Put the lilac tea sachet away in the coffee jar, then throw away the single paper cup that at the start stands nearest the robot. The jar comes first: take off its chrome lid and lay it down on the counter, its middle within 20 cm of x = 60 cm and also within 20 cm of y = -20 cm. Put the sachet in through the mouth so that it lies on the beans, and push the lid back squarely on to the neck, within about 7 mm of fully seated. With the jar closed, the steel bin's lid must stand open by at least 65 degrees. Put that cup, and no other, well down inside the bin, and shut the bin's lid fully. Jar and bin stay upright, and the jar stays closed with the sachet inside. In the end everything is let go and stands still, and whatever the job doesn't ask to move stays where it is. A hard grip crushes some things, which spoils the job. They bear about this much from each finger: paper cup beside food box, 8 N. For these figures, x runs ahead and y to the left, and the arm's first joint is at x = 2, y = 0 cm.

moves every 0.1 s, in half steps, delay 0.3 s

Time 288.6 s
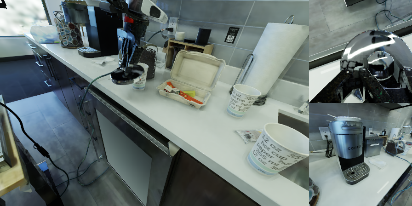C534 R476541364481598493451497587042e378439342

R456472576515496465490
R470480554511498472490
R473478557511500472490
R480478563512500470490
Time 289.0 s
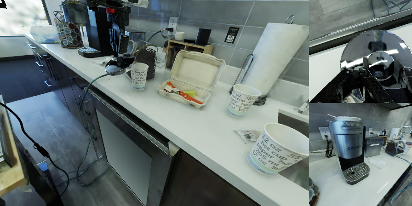C534 R467536376496600502448496585042e364432336

R481474576514498469490
R484478562511498474490
R481476565511498474490
R483472568513500472490
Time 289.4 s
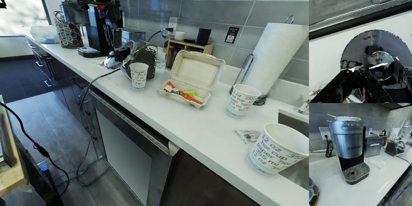C534 R463534386507599508446497584042e357430332

R482468580516500469490
R484472564513500474490
R490480564512498476490
R499486562510498478490
